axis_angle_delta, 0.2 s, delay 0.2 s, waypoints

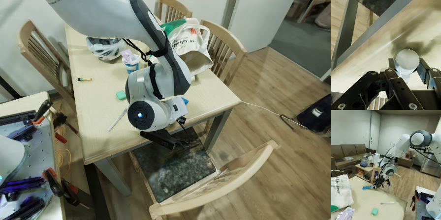R 604 -64 21, 52 38 -77, -58 81 0, 38. Camera 361 -421 590, 31 55 -78, 87 -49 0

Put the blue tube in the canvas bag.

position: 2.3 2.1 4.0; rotation: 0.01 0.04 1.00 6.9; gripper: 0.0
